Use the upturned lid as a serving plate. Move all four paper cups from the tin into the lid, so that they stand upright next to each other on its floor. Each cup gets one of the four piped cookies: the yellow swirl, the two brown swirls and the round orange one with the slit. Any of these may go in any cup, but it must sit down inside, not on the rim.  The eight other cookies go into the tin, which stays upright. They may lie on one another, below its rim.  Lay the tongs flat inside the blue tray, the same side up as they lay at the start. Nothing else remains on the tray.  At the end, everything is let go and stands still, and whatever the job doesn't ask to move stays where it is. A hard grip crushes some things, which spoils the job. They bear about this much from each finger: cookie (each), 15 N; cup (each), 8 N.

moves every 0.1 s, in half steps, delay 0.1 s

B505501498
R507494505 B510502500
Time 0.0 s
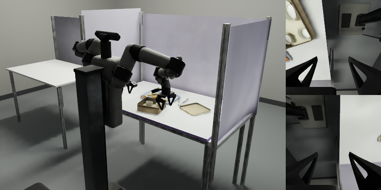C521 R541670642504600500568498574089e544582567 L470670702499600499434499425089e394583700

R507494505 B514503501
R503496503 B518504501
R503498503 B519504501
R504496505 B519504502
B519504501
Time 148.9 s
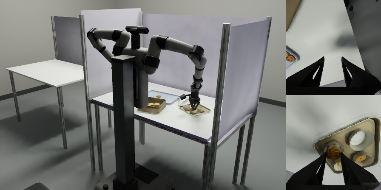C521 R599700706499600499491501600041e585582651 L461689756500600500408500462049e412566745

R500488500500500500506 L564506536497478500500
R497478500 L559508522496478501500
R499472498 L555510525497478502500
R503468498 L557510524497478502500
R502468496 L557510524496478501500
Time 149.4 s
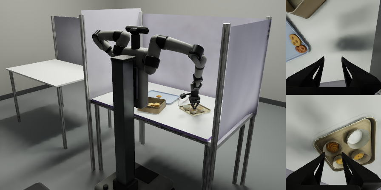C521 R599698707500600500491500600047e585581650 L476689768501600502417502444049e419572756

R498470497 L556510522494478502500
R498474497 L555510525495478504500
R498476494 L557510524497478502500
R498478494 L557512521496478501500
R498478494 L554512523496478501500
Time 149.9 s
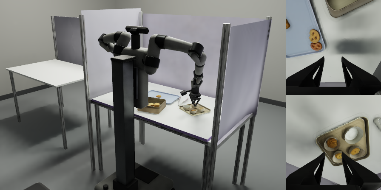C521 R600692708500600501491499600047e584577648 L491690777501600502431502428049e429579767

R496480495 L554512523496480501500
R495484494 L549510517496482501500
R495488494 L533510507497488502500
R495490494 L525510503495490504500
R496492495 L522510503494490502500
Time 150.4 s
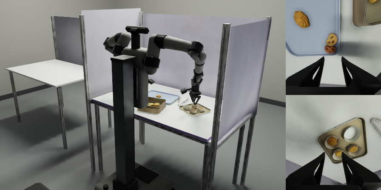C521 R600689708501600501491499600047e583575647 L503691785501600502442502418049e437587772

R496492495 L522508505496490501500
R496492495 L514508499497492502500
R496492495 L510508497497494502500
R496494495 L508506494
R495496494 L502510493
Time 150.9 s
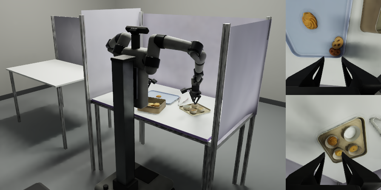C521 R600688707501600500491500600047e583575647 L508692788501600501448502415049e441590774

R496496495 L498514491
R495494497 L497516490
R496496498 L498514491
R498496497 L499514493
R499498496 L501512494
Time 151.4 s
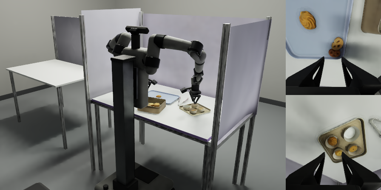C521 R599687707500600500491500600047e582574646 L507694787500600500448500414049e441592775

L501508494
L501504494
L501502494
L501502494
L501502494
L501502494
L502502496
L502502496
hold
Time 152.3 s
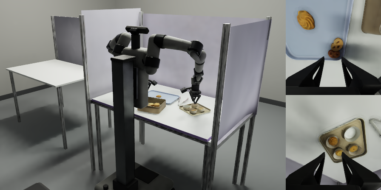C521 R599687707500600500491500600047e582574646 L507695787500600500448500414049e442593775

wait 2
L497518502500500500507
L495532504500498500507
L494528502500498500505
L498524501
L502524503
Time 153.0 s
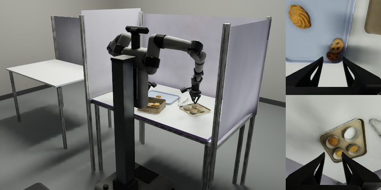C521 R599687707500600500491500600047e582574646 L507700787500600499449499414056e442596775

L500526503
L500518500
L501512504
L501510504
L500510503
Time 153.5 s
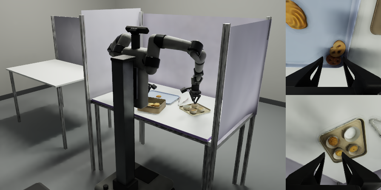C521 R599687707500600500491500600047e582574646 L507704787500600499449499414056e443599775

L497508502
L495506507
L492504509
L490504510
L493504508
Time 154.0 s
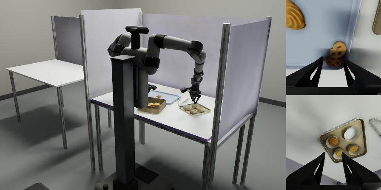C521 R599687707500600500491500600047e582574646 L507705787500600499449499414056e444599775

L492502506
L495502504
L498500504
L498500504
L498500504
L497500502
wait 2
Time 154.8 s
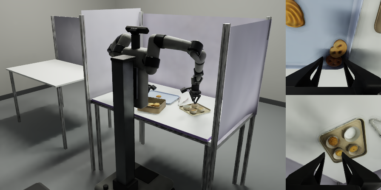C521 R599687707500600500491500600047e582574646 L506706787500600499449500414056e443599775

L501500502500500500486
L500500500500500500486
L500500500500500500492
hold
hold
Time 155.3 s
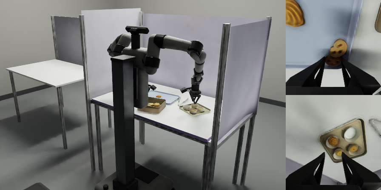C521 R599687707500600500491500600047e582574646 L506706788500600500449500414044e443599775

hold
L504472502
L507442502
L510424503
L507424502
L502456499
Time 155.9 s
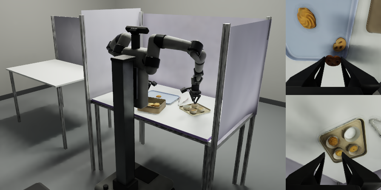C521 R599687707500600500491500600047e582574646 L508696789501600500449501414044e442594775

L497484500
L495500494
L495502494
L495502494
L495502494
L496500495
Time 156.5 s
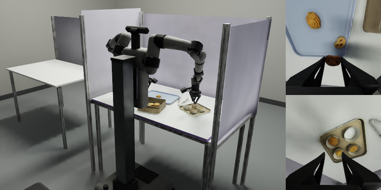C521 R599687707500600500491500600047e582574646 L508691790501600501449501414044e441590774

L496500495
L498502497
L499502496
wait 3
R483502524498504501500 L492494481501506502500
R463504547 L483486462501510502500
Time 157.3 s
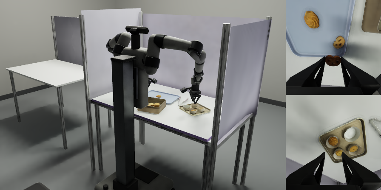C521 R599687707500600499492501600047e582574647 L507691788500600500448500414044e441590774

R450506565501504502500 L479486451501512502500
R447508565 L480486455504512499500
R453506563500504500500 L482490448504514499500
R453504566500506500500 L485492443504514499500
R449508564501504502500 L493492447505514496500
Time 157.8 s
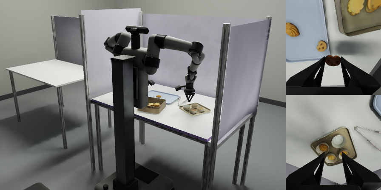C521 R590687720500600499497501600047e584577653 L502690772498600498439497421044e437587772

R449510561501504502500 L495494445503516498500
R448510560501504502500 L500496446503516498500
R447508562501504502500 L506494447503516498500
R447508562500504503500 L516494444505516496500
R447508562500504503500 L520496441503516498500
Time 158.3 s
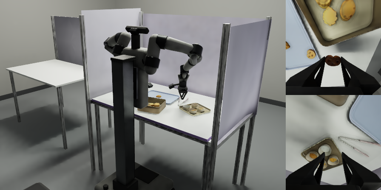C521 R579688734500600499502501600047e586582664 L499689756497600499430497429044e438587772

R449508561501504502500 L525498442502516496500
R454510557500506500500 L528500442502518496500e551518513
R455510559498506501500 L531502442500516497500e560522514
R452508561500506503500 L536498446502516499500
R452508561501506502500 L542498456505516496500
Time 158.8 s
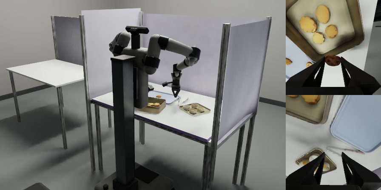C521 R567689749500600500506500600047e586589677 L504689740497600499421497439044e448593775

R451510557500506500500 L545500451502516496500
R451510557498506501500 L543504451500514497500
R451508560 L544504455500512497500
R452506559501506502500 L546504458499512498500
R452508559501506502500 L550504460499512498500e572516491
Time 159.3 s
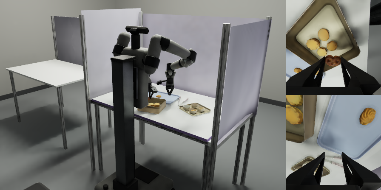C521 R557691763500600500510500599047e582596690 L513689729498600500414499450044e463601775

R451508557498506501500 L552504466500510497500e572512488
R452508559498506501500 L556502471503512495500
R449506558501506502500e465536549 L551504480503508495500
R452506559e462534546 L540508483500506497500
R453508553501506502500 L522520493
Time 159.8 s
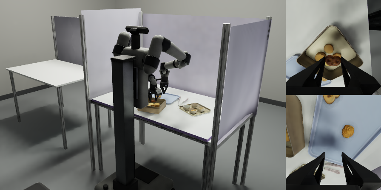C521 R546692777500600499515501599047e574602702 L523690720499600500409499458044e477605773

R459506548 L512528498
R467502536 L507526499
R474504528500504500500 L507526499
R480508523 L508524501e513504494
R480508523 L508522501e513502494
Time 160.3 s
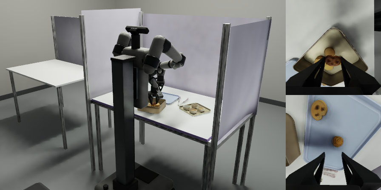C521 R539693786500600499518501598047e567606710 L524696720498600500409498458044e480608772

R482506519 L506516501
R488504514 L509512505
R493506508 L508512504
R497510505 L507512502
R497512502 L508514501
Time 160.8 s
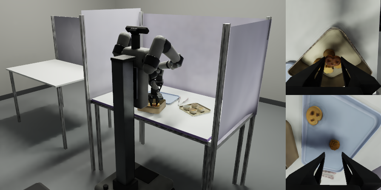C521 R537694789500600499519501598047e564608713 L524699720498600500409498458044e481608771

R497512502 L506514501
R495510504 L507514502
R495510504 L508512501e510500497
R495508504 L508508501e510498497
R498506504 L506502501
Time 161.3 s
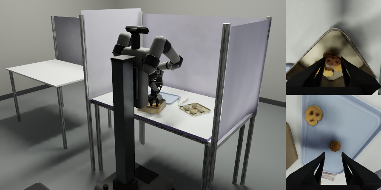C521 R537696789500600499519502598047e563609713 L524702719498600499409498458044e482610770

R498504504 L508500507
R498502504 L508500507
R497502502 L507500505
R497502502 L505502503
R498502504 L502502503
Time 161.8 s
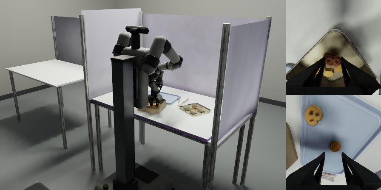C521 R537696789500600498519502598047e563609713 L525702719499600500409499458044e482609770

hold
hold
hold
hold
R501510504 L500500500500500500507
R502518506500496500500 L500500500500500500507
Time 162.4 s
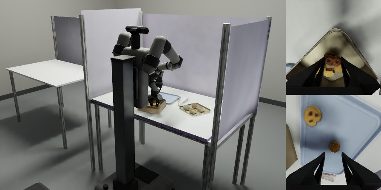C521 R537696789500600499519501598047e562610713 L525702720499600500409499458045e482609770

R499524506500492500500 L500478500500500500505
R498520507500492500500 L500458500
R497514505 L500460497
R497512502 L505466503
R498512501 L500470503
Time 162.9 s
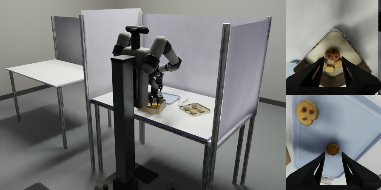C521 R537701791500600499515501599047e560612714 L525697719500600500409500459050e482606771

R499514498 L502468499
R499512498 L500476500e507474502
R497508500 L500480500e508476501
R498504501 L506486501
R498506501 L505490496
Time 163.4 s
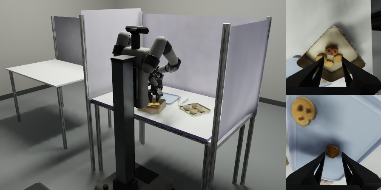C521 R537703791500600499515501599047e560613714 L524692720498600501409498458050e482601772

R500510500 L505488496
R499512498 L506486498
R497510500 L505486496500500497500
R497510500 L502488496
R498508501 L503490498e510482497
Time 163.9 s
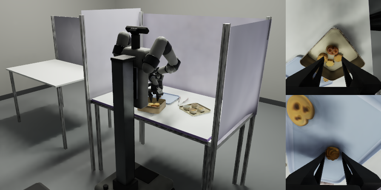C521 R537706791500600499515501599047e559614715 L525690720500600500409500459050e482600772

R499504498 L503494500e510482497
L505496503
hold
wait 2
R500500500500500500489
R500500500500500500488
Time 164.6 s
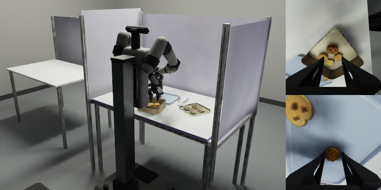C521 R537706791500600499515501599045e558615715 L525689720500600500409500458050e483597772

R500500500500500500494
hold
hold
hold
R503472500
R503442500
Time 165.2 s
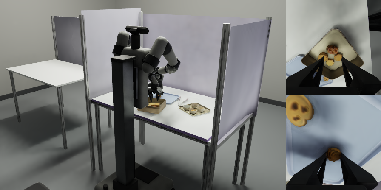C521 R537706791499600499515501599038e559614715 L525689720500600500409500458050e483597772

R506426501
R512424503
R512456498
R509482498
R505498493
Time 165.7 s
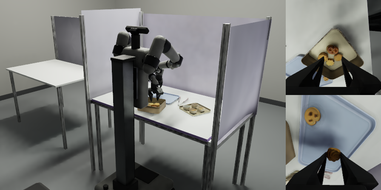C521 R537692792500600501514499599038e563607714 L525689720500600500409500458050e483597772

R501500494
R501500494
R501500494
hold
hold
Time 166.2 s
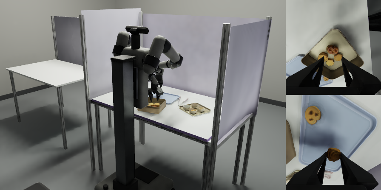C521 R537692791500600500515500599038e564607713 L525689720500600500409500458050e483596772

R516502475 L478500517500510500508
R534504453 L455500536500520500508
R555506444 L438500557502524503505
R562508443 L447498562503522500500
R556504445 L453496560503524500500
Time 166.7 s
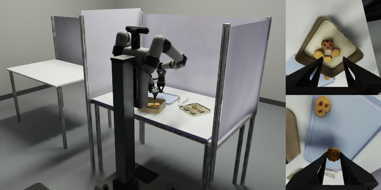C521 R542693782498600499515502599038e570606706 L517689726501600499404500471057e477585772

R553502445 L453496560501526502500
R553502445 L461494564501526502500
R553504445 L465496571504526502500
R550504445 L474498580506526501500e444462488
R550502445500502497500 L476498576503528500500e440476492
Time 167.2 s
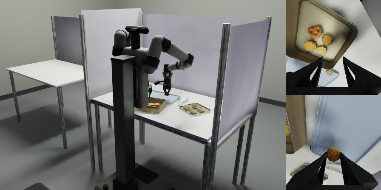C521 R554694768499600499516502599038e579602694 L507689739501600499400501496057e468568769

R549502446 L479500576501526502500
R547502447 L481500576502526503500
R549502446 L496500575504526502500
R549504443 L500500571503526500500e465508505
R550502445 L505502570503524500500e462520510
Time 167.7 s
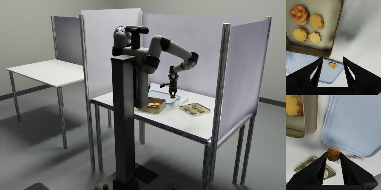C521 R565695753499600498516502599038e585597681 L505689756501600499402501522057e460563767

R548502444 L505504567501520502500
R549502446 L507508561501520504500
R549502446 L522504557500522500500e503524513
R549502446 L528506552499522498500e502530516
R549502446 L519514549500518503500
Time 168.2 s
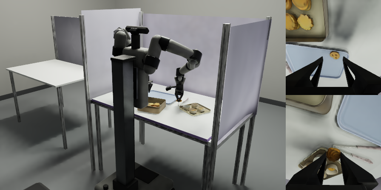C521 R576697738499600498517503599038e587592669 L510689772501600500409501542057e458567769

R547502450 L510518541501514504500
R539502456 L517514525500512500500
R531502468 L518510516499510498500
R526502474 L506514511
R523504481 L502512503e495518507
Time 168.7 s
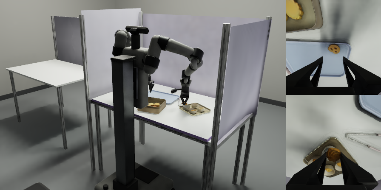C521 R584698727499600498517503598038e587588661 L512692780500600501414499551057e461572771

R520504484 L502512499e492516506
R517504486 L498510501
R515504490 L493508501
R510508497 L494508502
R506512501 L495508504
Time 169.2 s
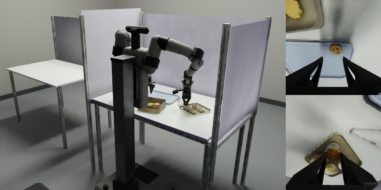C521 R587698723499600498517502599038e587587658 L513694780501600500414501552057e461574772

R504512502 L495508504
R505512503 L495508504
R501514504 L495508504
R498516504 L495508504
R499510506 L498506504
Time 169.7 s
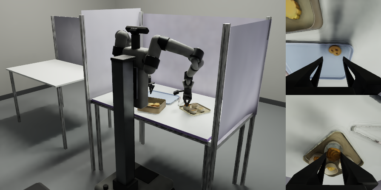C521 R589700723500600498517502598038e587588658 L513695780500600500414500551057e461575773

R501506504 L498506504
R501504504 L498504504
R501502504 L498502504
R502502506 L498502504
R502502506 L498502504
R500502503 L498502504
hold
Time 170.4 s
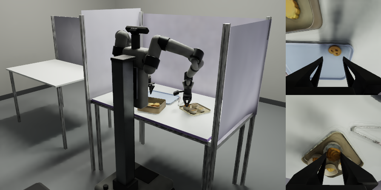C521 R589700724500600499517501599038e587588659 L512695780500600500414500551057e461576773

hold
hold
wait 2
R500502500500500503508 L493520501
R500502500500500503508 L486538501500502500500
R500480497498502501505 L488538497
